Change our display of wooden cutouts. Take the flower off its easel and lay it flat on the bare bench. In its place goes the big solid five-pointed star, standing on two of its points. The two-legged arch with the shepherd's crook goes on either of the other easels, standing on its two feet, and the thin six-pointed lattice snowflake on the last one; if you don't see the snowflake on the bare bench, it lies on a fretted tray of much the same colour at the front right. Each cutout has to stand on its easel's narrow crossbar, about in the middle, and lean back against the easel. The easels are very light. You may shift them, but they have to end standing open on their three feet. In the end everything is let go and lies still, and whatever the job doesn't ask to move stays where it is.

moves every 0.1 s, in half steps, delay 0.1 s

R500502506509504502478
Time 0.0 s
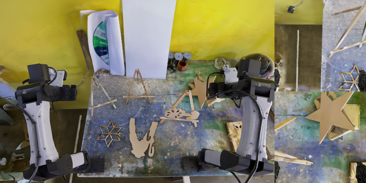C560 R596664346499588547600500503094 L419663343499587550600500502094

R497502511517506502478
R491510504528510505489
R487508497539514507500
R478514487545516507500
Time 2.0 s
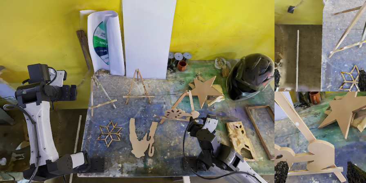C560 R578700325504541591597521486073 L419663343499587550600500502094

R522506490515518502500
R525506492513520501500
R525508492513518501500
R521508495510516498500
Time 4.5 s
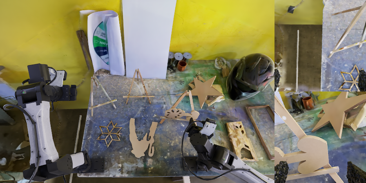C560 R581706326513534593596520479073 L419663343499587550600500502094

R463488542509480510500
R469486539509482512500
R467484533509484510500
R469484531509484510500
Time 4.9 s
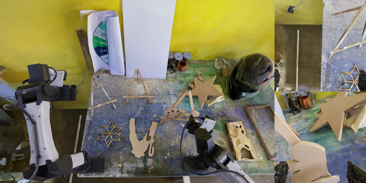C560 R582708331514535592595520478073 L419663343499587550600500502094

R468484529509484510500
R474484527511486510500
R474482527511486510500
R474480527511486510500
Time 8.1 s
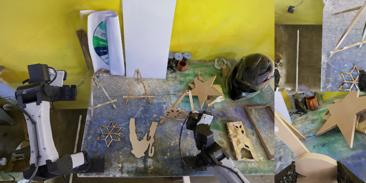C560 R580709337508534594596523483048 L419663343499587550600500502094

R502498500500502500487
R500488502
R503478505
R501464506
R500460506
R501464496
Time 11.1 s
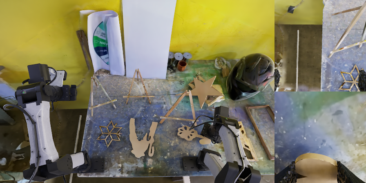C560 R599730311507600506586497450048 L419663343499587550600500502094

R478536472485498514490
R478534472487498514490
R479532474489498513490
R477532469487498514490
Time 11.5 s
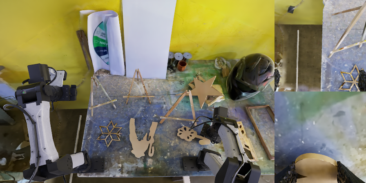C560 R599733311506600505587497450048 L419663343499587550600500502094

R477532467485498514490
R477528467485498514490
R477522467487498514490
R477518469487498514490
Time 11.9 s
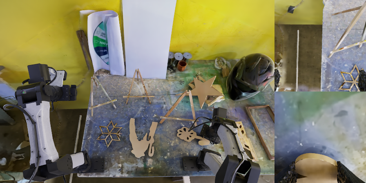C560 R599735311506600504587497450048 L419663343499587550600500502094

R477518469487500514490
R477518467487500514490
R477518467487500514490
R480516470488500511490
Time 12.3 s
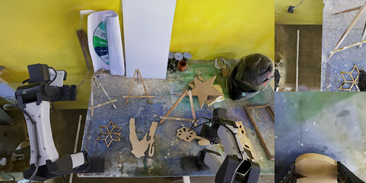C560 R598736310505600504587498450048 L419663343499587550600500502094

R486510477490498509490
R491506482491498506490
R494502483493500504490
R495500487495500503490
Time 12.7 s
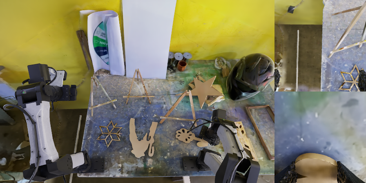C560 R597738308501600502587500450048 L419663343499587550600500502094

R496500491
R497498497
hold
hold
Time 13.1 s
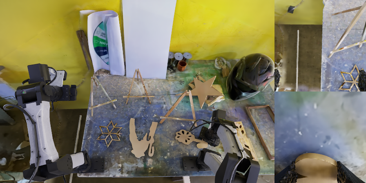C560 R596738307500600499587500451048 L419663343499587550600500502094

hold
R501498504
R501498504
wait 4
R502498501500500498520
R502498501500500498520
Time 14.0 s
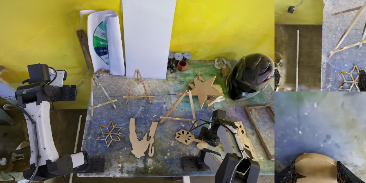C560 R596738307500600499587500451050 L419663343499587550600500502094

R500500502500500500514
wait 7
R500490494498500499500
R499480488494500500500
R502460493494494500500
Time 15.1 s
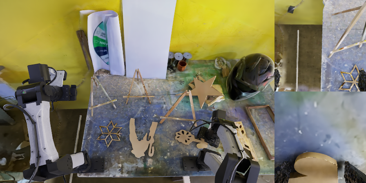C560 R596737306500600498587500451067 L419663343499587550600500502094

R507444502495488497500
R516438521494476493512
R523438531491466490512
R529444540486458487506
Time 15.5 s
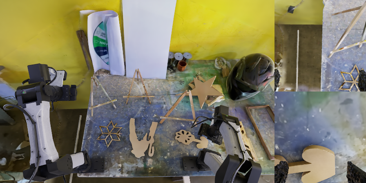C560 R597729310500600499589500455075 L419663343499587550600500502094

R534450543483452484500
R534456545483448482500
R535458549483448482500
R532462552480446480500
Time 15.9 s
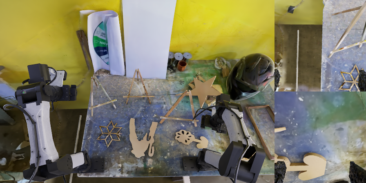C560 R601721320505600495596494474078 L419663343499587550600500502094

R530464554480446478500
R525466556479444476500
R525466558478444477500
R521468559478442477500
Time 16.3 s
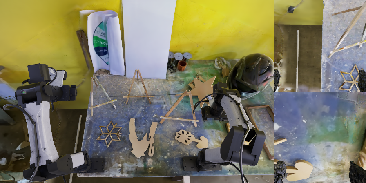C560 R604716331514599491599486499078 L419663343499587550600500502094

R521470559477442475500
R517470558477442475500
R517470560477442473500
R518472563475442473500
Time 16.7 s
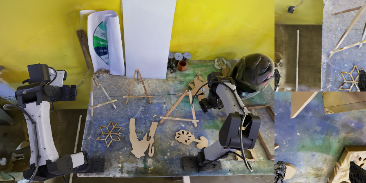C560 R605712344525596490594478526078 L419663343499587550600500502094

R516472564475442473500
R516472562475442473500
R514472561477444473500
R512476555477448475500
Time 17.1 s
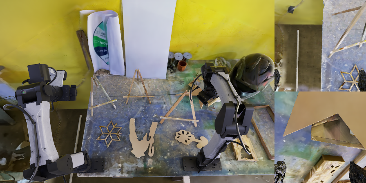C560 R606708357536593492582473551078 L419663343499587550600500502094

R513480550480454478500
R513486528483468482500
R512488522485474483500
R507488521485476483500
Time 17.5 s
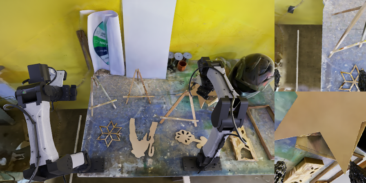C560 R606705365543590495569471566078 L419663343499587550600500502094

R507492519488480485500
R506494517488480486500
R506494515488482486500
R505494513491486488500
